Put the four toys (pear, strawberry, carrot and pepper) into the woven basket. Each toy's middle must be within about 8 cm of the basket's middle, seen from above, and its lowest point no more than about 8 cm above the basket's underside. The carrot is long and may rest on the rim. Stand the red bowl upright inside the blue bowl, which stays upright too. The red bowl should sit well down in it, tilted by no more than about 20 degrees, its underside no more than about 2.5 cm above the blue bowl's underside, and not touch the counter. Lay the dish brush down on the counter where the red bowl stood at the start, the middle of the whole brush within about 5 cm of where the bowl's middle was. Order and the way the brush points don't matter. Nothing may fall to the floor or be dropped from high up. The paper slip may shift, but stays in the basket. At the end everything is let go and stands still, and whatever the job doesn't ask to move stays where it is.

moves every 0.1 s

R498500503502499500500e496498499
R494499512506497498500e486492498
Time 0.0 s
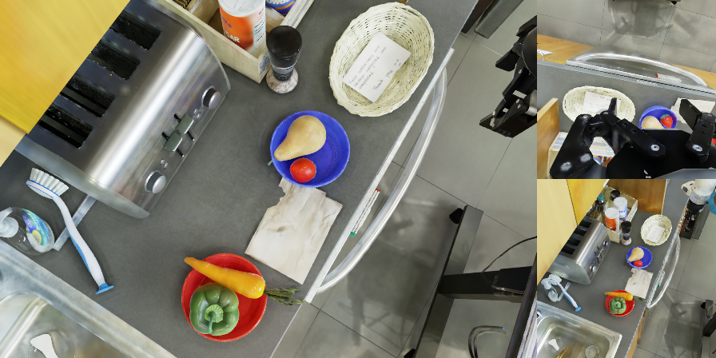C577 R573654313490599501466497406086e680551262

R485498525512493497500e469483496
R474499538519488494500e447473495
R461502548524482491500e423466496
R447509549526476488500e402464499
R433521543525470486500e385468505
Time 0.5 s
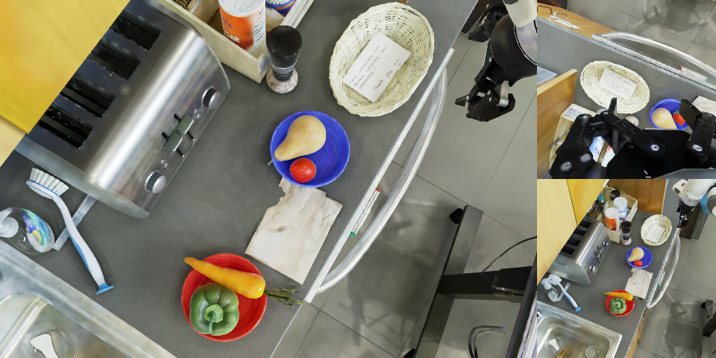C577 R562653323491597522483521404086e665545260

R420536530523464485500e373477511
R412553515518461485500e369489518
R409568497512459487500e371503524
R412578482506459489500e380515528
R421580470501461491500e394523531
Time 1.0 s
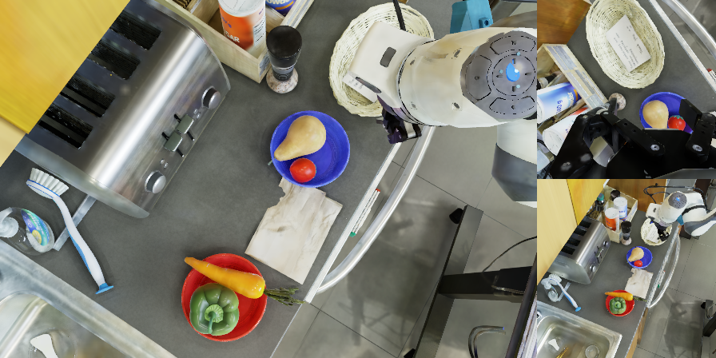C577 R534671321490593536533537413086e627541264

R433575465498466494500e412528530
R446562468497472496500e432527526
R460543478497480499500e453522520
R473523491499488500500e472514513
R483508501500493501500
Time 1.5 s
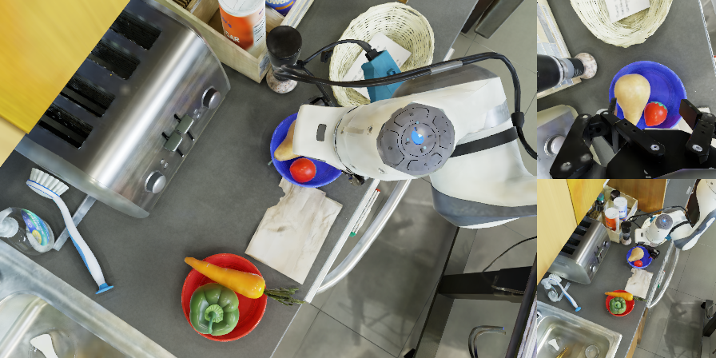C577 R520691309486595529557531424086e605548271

R488500505501496501500
R491497505501497501500
R492498503501497501500
R493499502501497501500
R494499502
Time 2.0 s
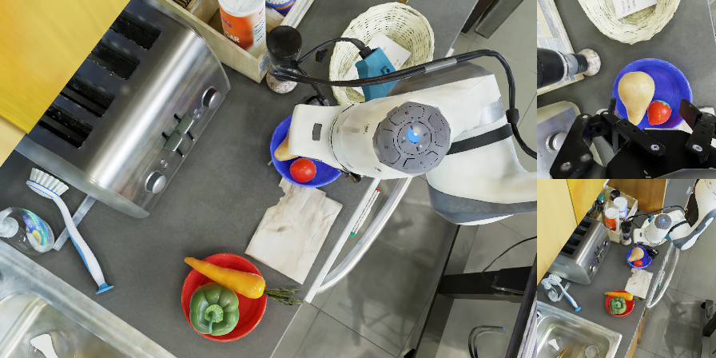C577 R518691310485594529558532425086e605549272

R496501501
R497501501
R499502500
hold
hold
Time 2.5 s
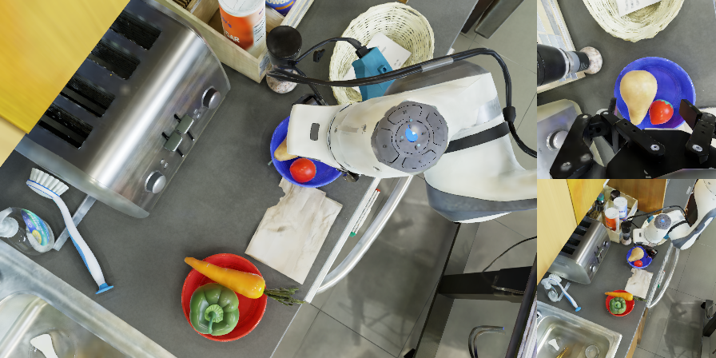C577 R517691310484594529559533426086e604549272

hold
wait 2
R497509506503498502492
R493518513506496503492
R492531517505497503494
R490540517503499502500
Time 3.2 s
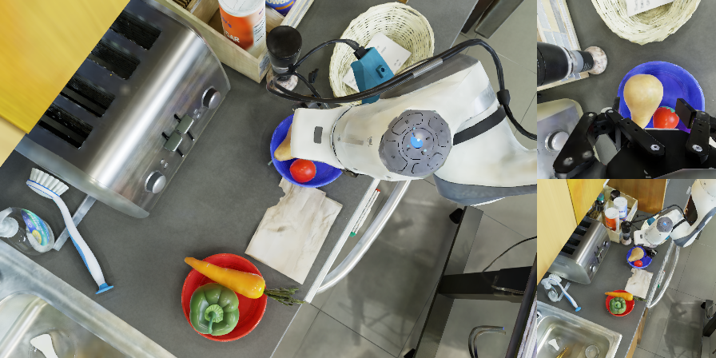C577 R516695313480593532562537431078e600552274

R488538513
R487533510
R489522506
R492513504
R495505502
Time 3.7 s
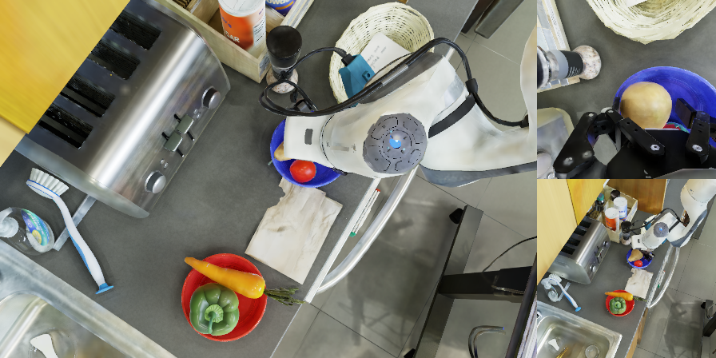C577 R514706316480593532563537432078e591559277

R496501502
R497499501
R498499501
R498499501
R498499501
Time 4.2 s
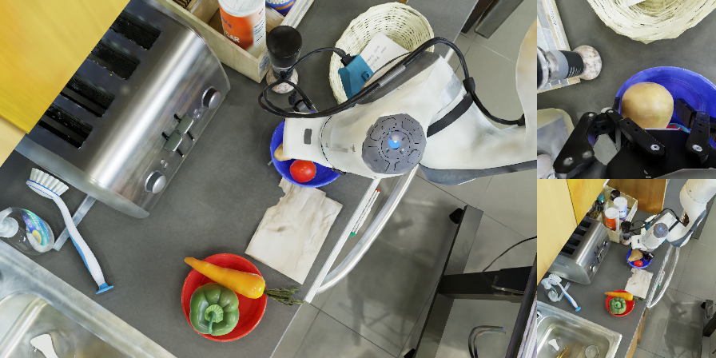C577 R514706317480592533562538431078e590559277

R498498500500502501460
R499498500500501500460
R500499500500501500460
R501499500500501500460
R502500500500501499460
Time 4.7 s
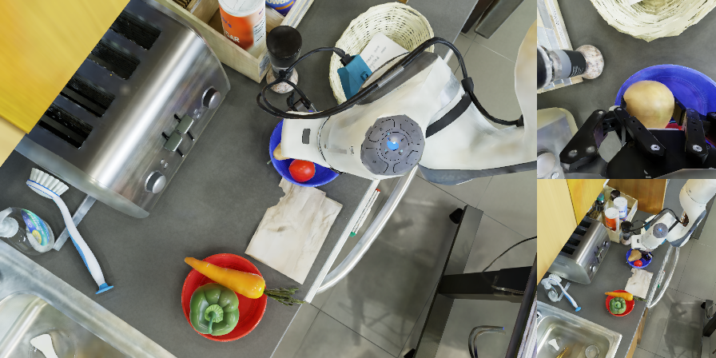C577 R513706317479592533561539431062e590559277

R502500500500501499460
R502500500500501499460
hold
hold
hold
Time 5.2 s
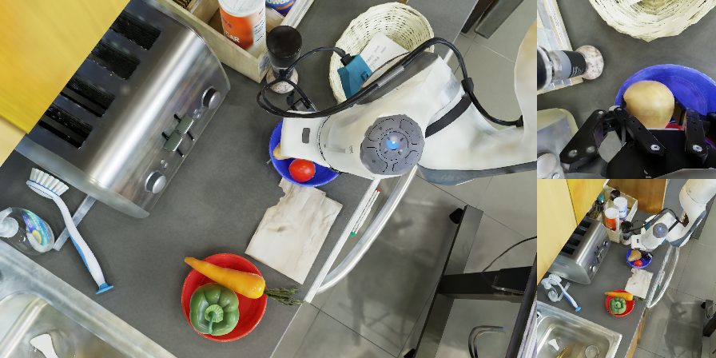C577 R513706317480592533561539430062e590559276

R502500499
R502500499
R502500499
R502500499
R502500499
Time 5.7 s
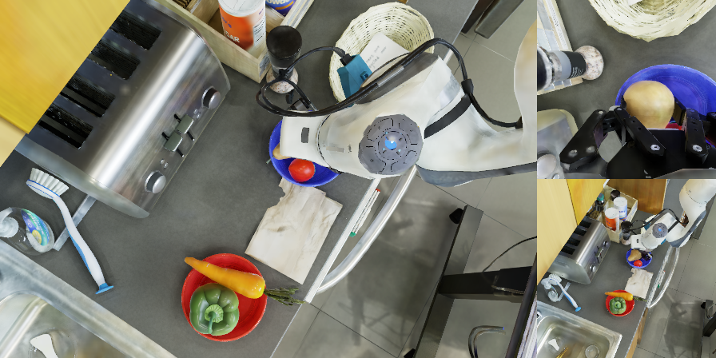C577 R513706317480592533561538430062e590559276

R502500499
R502500499
hold
hold
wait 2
R502488500
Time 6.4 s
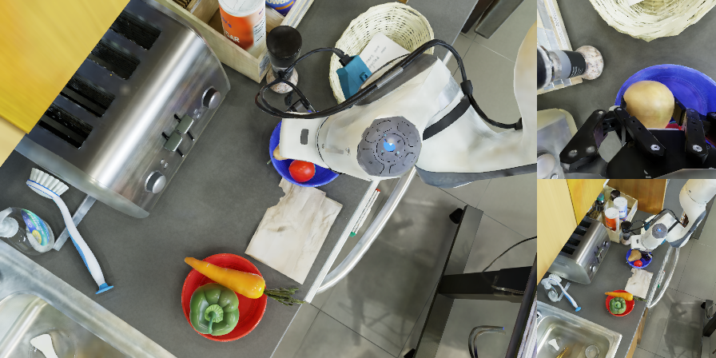C577 R513706317481592534561538431062e591559276

R502476500
R505456504499502499490
R508438510499503499490
R523437528499506497490
R539443542499508496490
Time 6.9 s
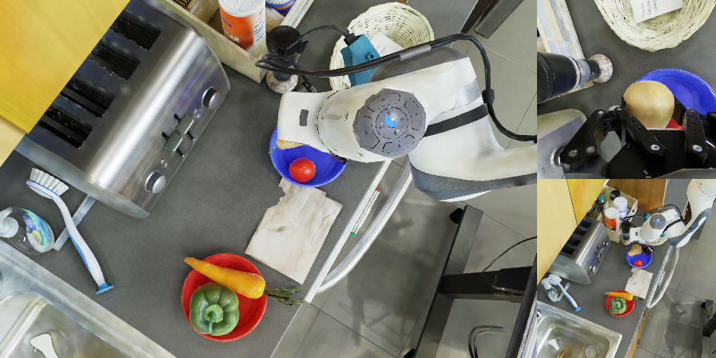C577 R516693320486594532560534427062e600553276

R553462555498510494490
R559477561498510494490
R559488563498511493490
R557492564499511493490
R555493566499512493490
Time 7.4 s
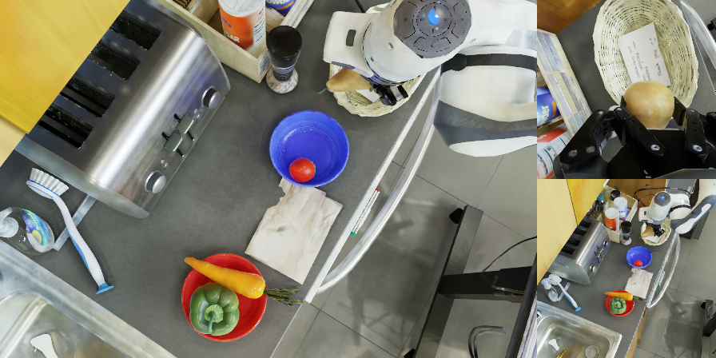C577 R540688341502595530552525418062e610548278

R553492568500512494490
R546501565501511494490
R540511562502511494490
R523524547502508496490
R508534536502506497490
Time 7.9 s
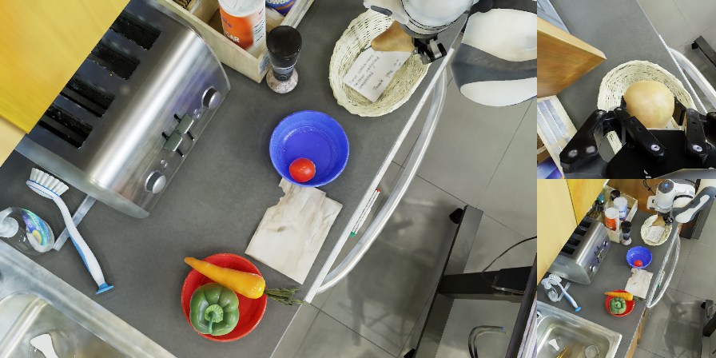C577 R560691358515595527543518412062e612550283

R496533527502503499490
R490528523503502500490
R487520522504501502490
R487515521505501503490
R487510521506501503490
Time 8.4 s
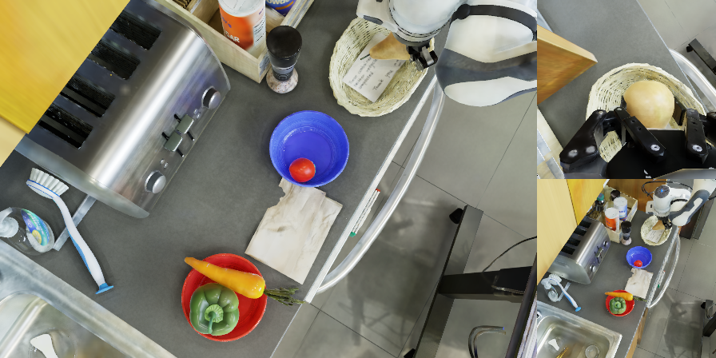C577 R561701359519595525542515411062e606555289

R488507520506501504490
R489505519505500504490
R490503517505500504490
R490502517505500503490
R490501517505500503490
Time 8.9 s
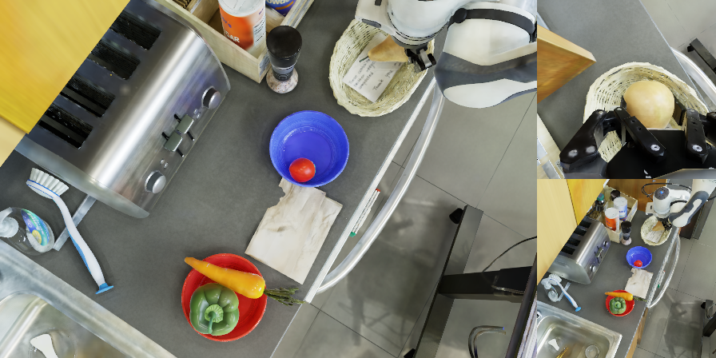C577 R561703360519595525542515411062e605556290

R490501517505501504515
R490501518505501504515
R490501518505501504515
R490501517505501503510
R491501514504501503500
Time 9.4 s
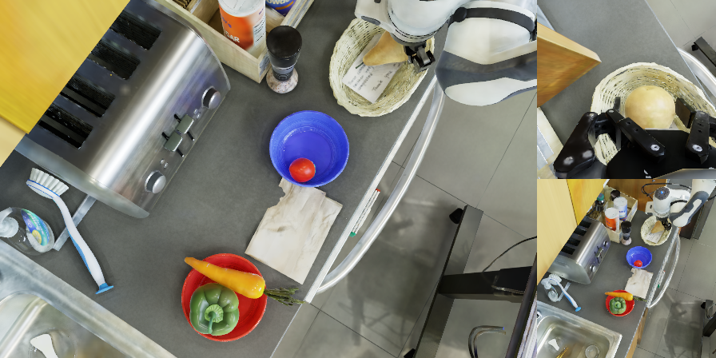C577 R560703362517595527541518411077e604556290

R493501510503500502500
R496501505
R498500502
hold
hold
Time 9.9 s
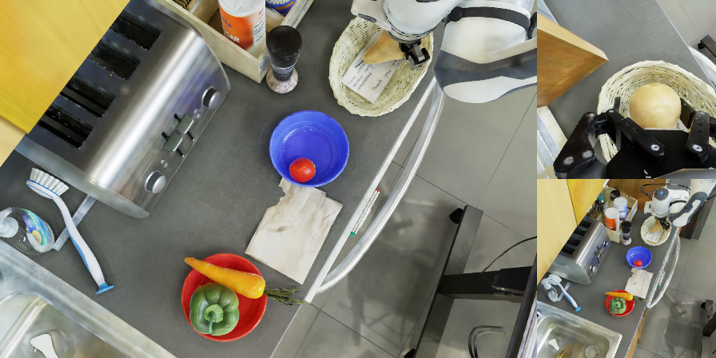C577 R558703364516594529541521411077e603557291

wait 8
R499487495499499499500
R496476491498498499500
R489460478496494499500
R483449465494491498500
R474450446490487497495
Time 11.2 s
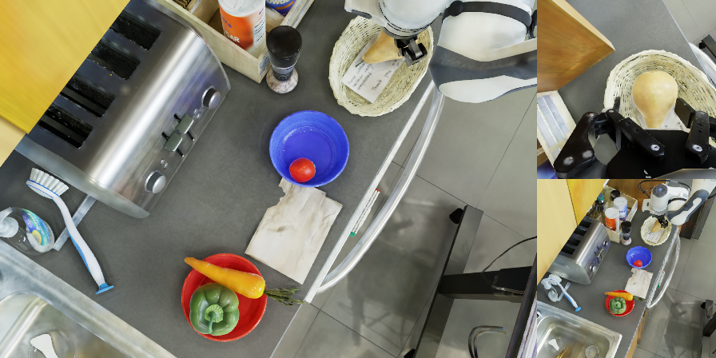C577 R552695361513595529546520414077e606554287

R468457433487483497495
R463472424485479496492
R460485420484476496500
R458494419484475497491
R456499419483474498495
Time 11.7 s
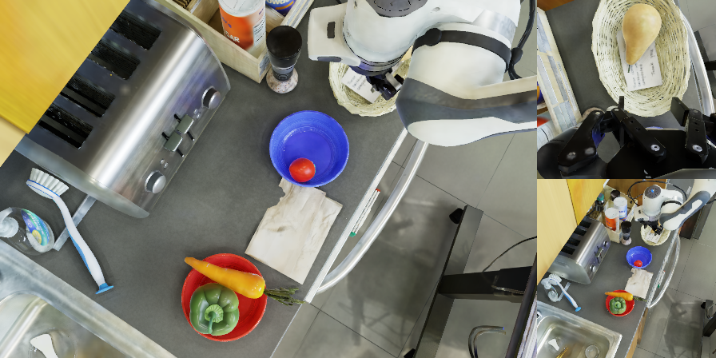C577 R534686335509598518569507428065e608549278

R455499421484474498492
R452498424484474499500
R453499429485475499494
R453502434485476500500
R465513451487480500500
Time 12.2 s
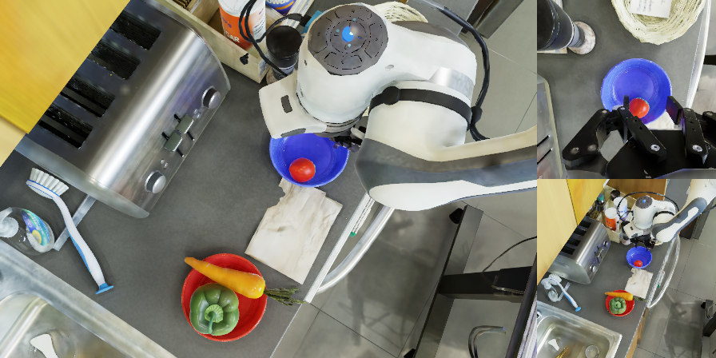C577 R517685308504600506588500452056e605550275

R476523465488483500500
R487522481491489499500
R491516490493493499500
R492508494495496500500
R492503495495498501500
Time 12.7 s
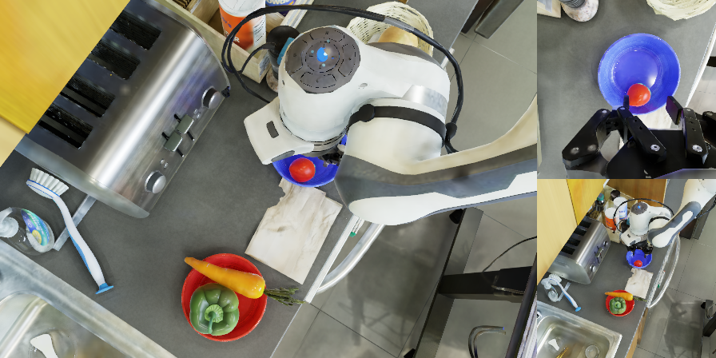C577 R514691303505600501592496462056e600553277

R493501495496499501500
R494501494496499501500
R495501495496499501500
R497502496
R499501498
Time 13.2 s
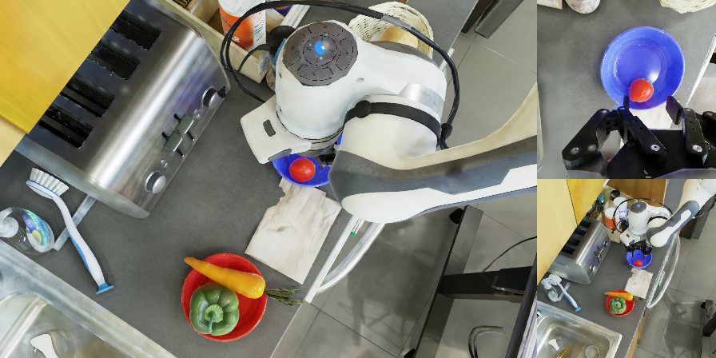C577 R512691302504600497593496463056e600553278

hold
hold
hold
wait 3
R501511501501496500500
R500523501502493500500
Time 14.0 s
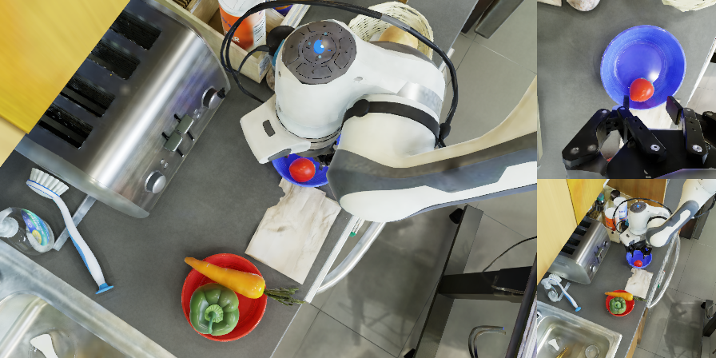C577 R512692301504600496593495465056e599554279

R500535501502493500500
R500544502502495501500
R500542503502497501500
R500536504503498501500
R500525505503498501500
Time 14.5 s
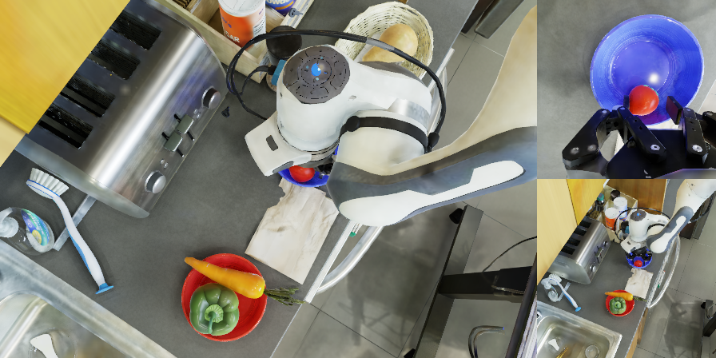C577 R513705300504600495595495469056e594559283

R499515504504499501500
R498507504504499501500
R497504504504499501500
R497502505504500501500
R498503505504500501500
R498503505504500501500
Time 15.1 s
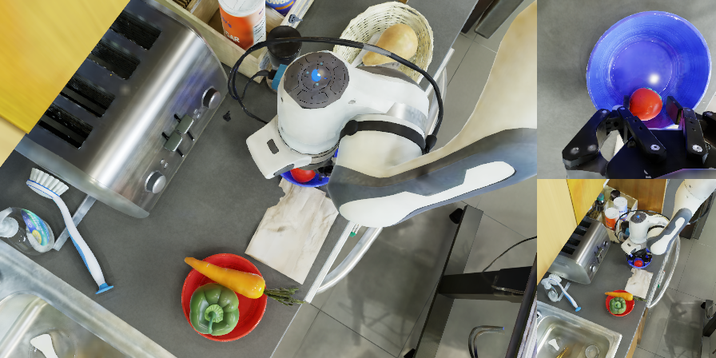C577 R513707300504600495595495469056e593560284

R498503505504500501500
R499502503503500500460
R500501501502500500460
R500500501501500500460
R500500501500500500460
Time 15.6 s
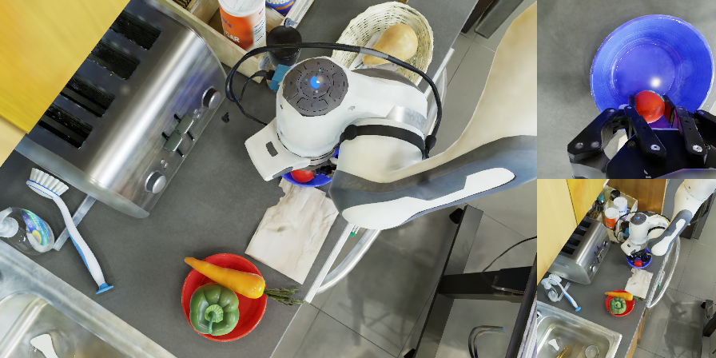C577 R513707301503600498595496470042e592561283

R501500501500500500460
R501500500500500500460
R501500500500500500460
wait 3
R501489500
R501477500500500499490
R505458504500498497490
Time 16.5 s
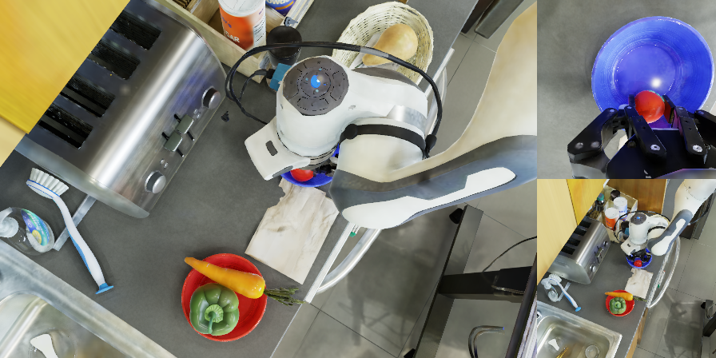C577 R512706302503600499595497470042e593560283

R509441507499497496490
R525439522498494492490
R540444535497491489490
R554462547496489486490
R560477552495488485490
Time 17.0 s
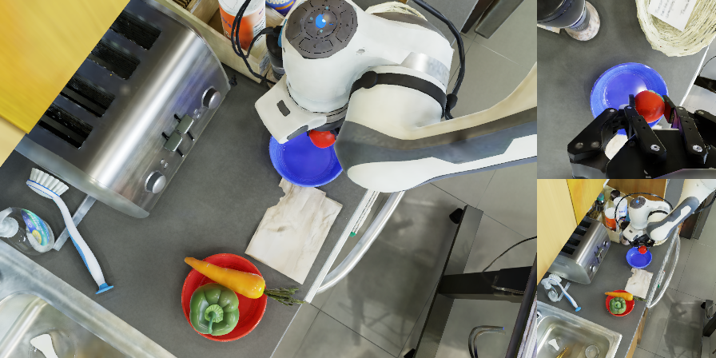C577 R522691315514599501596487477042e601553281

R561488554494488485490
R561492556494487484490
R559492557494487484490
R557493558494486484490
R551494554493487485490
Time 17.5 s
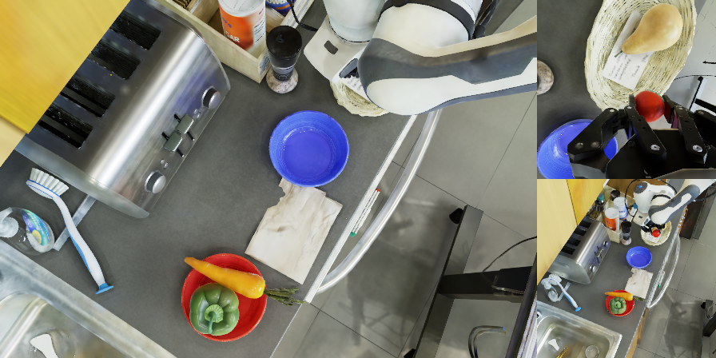C577 R546689338532595501594468490042e605554286

R547496550493488486490
R534504536493490488490
R522512524493491489490
R510511511494494492490
R503506503495496495490
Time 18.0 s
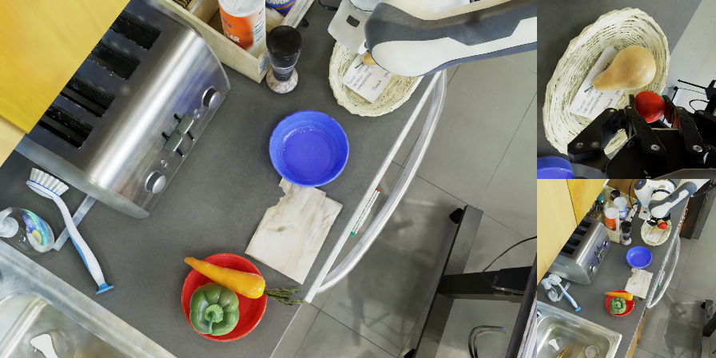C577 R557692350543591501591457500042e604557292

R500500500495497497490
R500495499496498497490
R501492499496498497490
R501493499496498498490
R500495498497498498490
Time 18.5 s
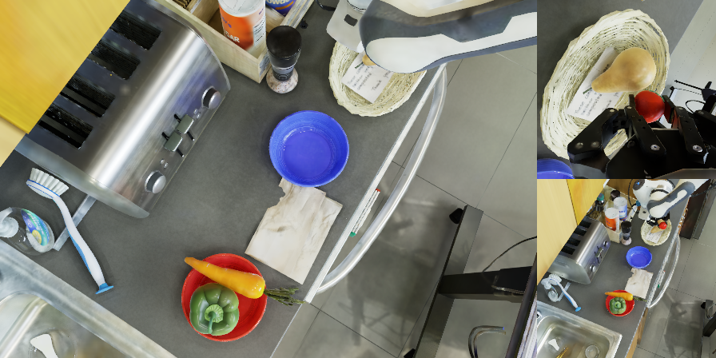C577 R557692351545589500589455502042e603559293

R499498497
R498500496
R498501496
R499501497
hold
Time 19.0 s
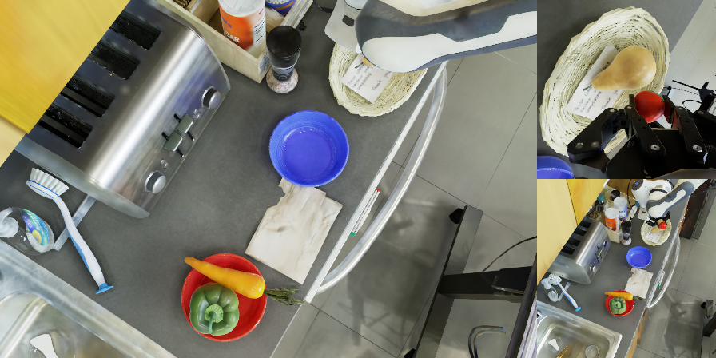C577 R557692350546589499589454504042e603559293

hold
hold
hold
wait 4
R498508496499498499490
R495518491498495498490
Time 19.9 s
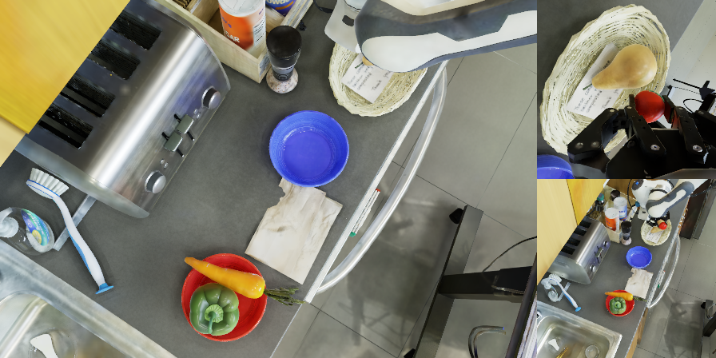C577 R557692350546589498589454505042e602559294

R495529492498496498490
R496537495499497498490
R497535500
R496532504502498500490
R496522506503498501490
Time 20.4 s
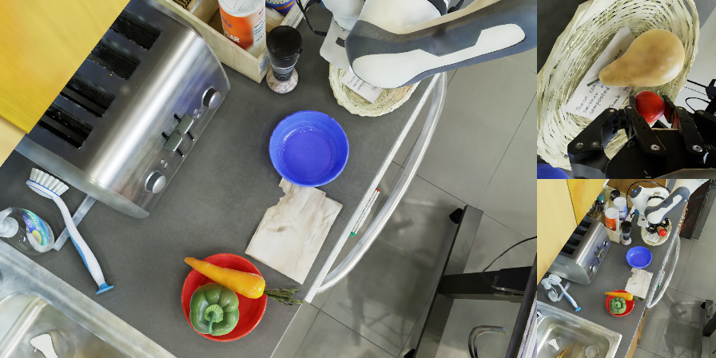C577 R557702345548588494588453509042e599564297

R497514507504498501490
R498508508505498501490
R499506508505498501490
R499506508505498501514
R499507508505499500510
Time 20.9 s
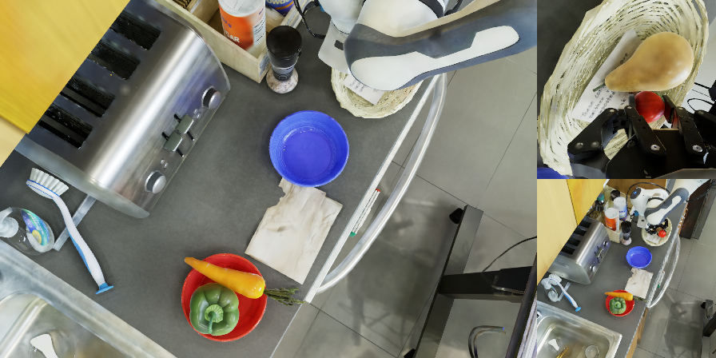C577 R556704345547588494588453509044e598565298

R500507507505499500510
R500507507505499500505
R499506508505499500500
R499506508505499500500
R499505506504499500500
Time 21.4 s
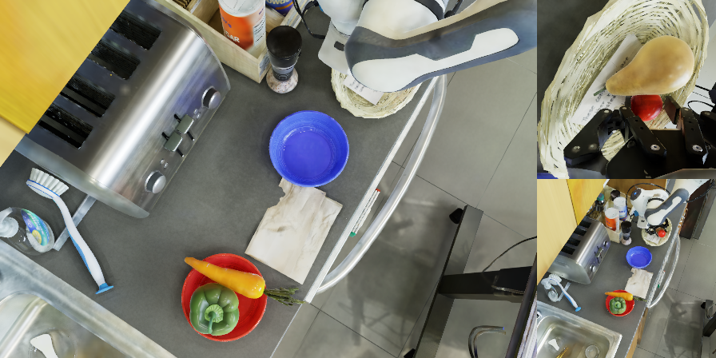C577 R556705347547588497588453509052e598565298

R499504503503499500500
R500502501
hold
hold
hold
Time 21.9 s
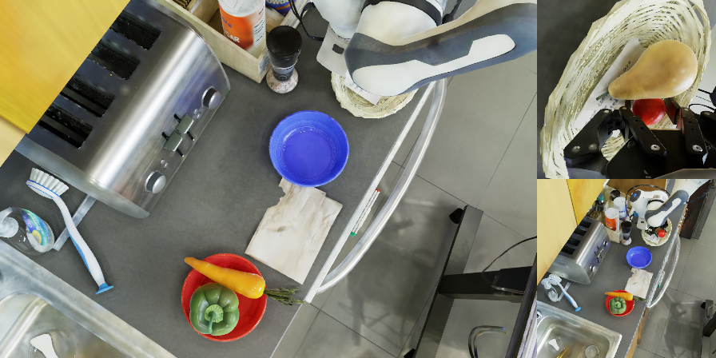C577 R556706348547588499588453508052e597565298

hold
R501499499
R501499499
R501499499
R501499499
hold
R495487499501500503500
R488475500503500506500
R477454500505499510500
R469436498507499514500
R461423489508499517500
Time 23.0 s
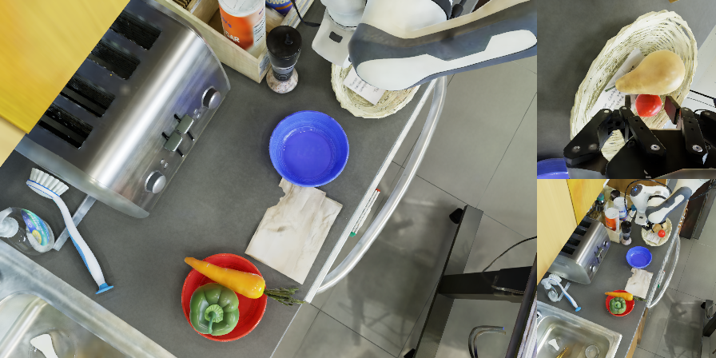C577 R548695350539592506592461507052e601560293

R456417481508500518500
R453425463506501518500
R451435449504502516500
R453456432501504513500
R454473422499504510500
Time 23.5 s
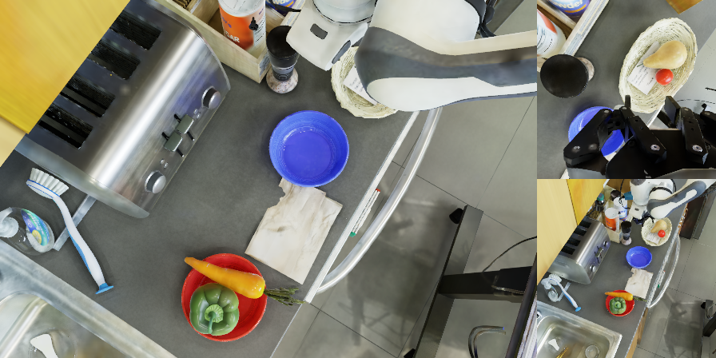C577 R529670337519597514598480505052e609549279

R457488416497505508494
R458496414496505506494
R459499415495506505494
R458499416495506505500
R457499416495506505500
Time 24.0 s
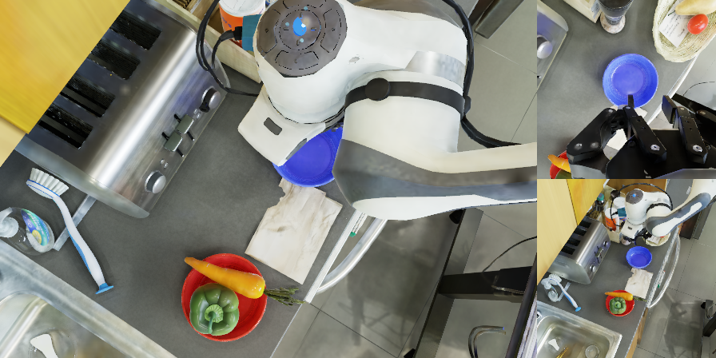C577 R513668305513598512599487501045e607548271

R454499416494506504500
R452500416494506504496
R449500416493506504500
R448502416493506503495
R447502416493506503500
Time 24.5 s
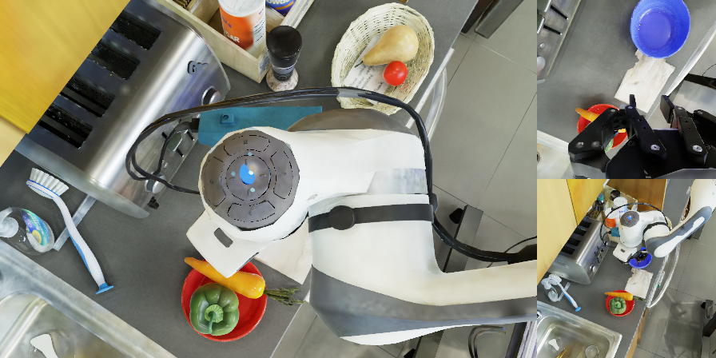C577 R498668274506599509600494497039e601550267

R446502416492506502500
R446502416492505502500
R449503420493505501500
R452503425494505500500
R462512445495505500500
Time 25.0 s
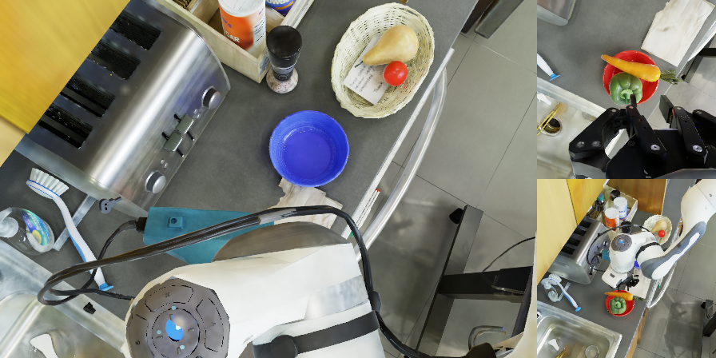C577 R482668243501600502600500493038e591556263

R471521464497504501500
R481519483498503500500
R485513494
R488505499
R489500500
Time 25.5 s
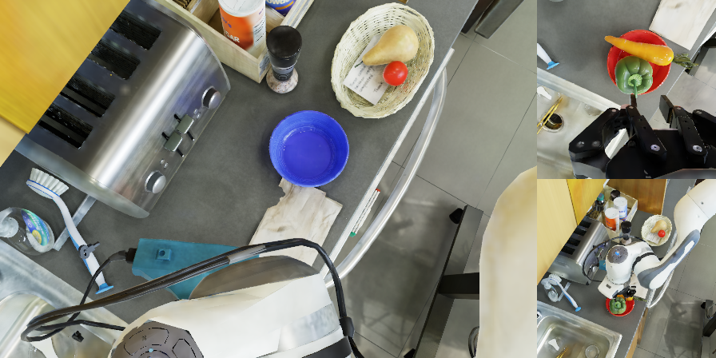C577 R479674236501600501600500491038e585560262

R490498500
R491499500
R492500500
R495501499
R498501499
